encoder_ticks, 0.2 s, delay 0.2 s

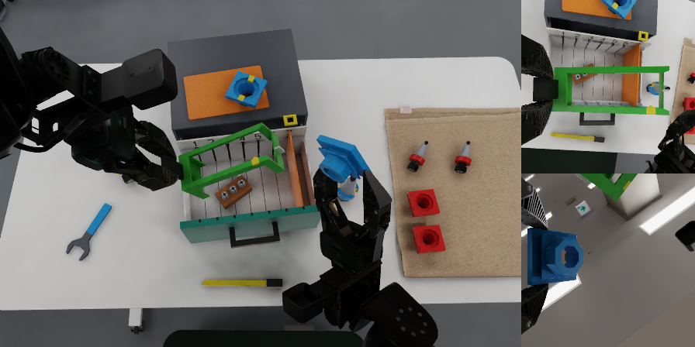R joints -1 -34 46 -108 47 11 -68, 410 -122 327, 66 10 74, -56 -59 58, 64. L joints -108 56 -91 -120 60 67 -44, 423 137 289, 6 -37 -93, -99 -17 0, 26. Camera 174 -3 850, 39 1 -92, 0 -100 -1
2039,1660,2569,822,2588,2179,1274,64,820,2689,1014,680,2730,2813,1546,26

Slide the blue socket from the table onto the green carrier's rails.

1939,1628,2581,913,2699,2155,1264,24,820,2689,1014,680,2730,2813,1546,0
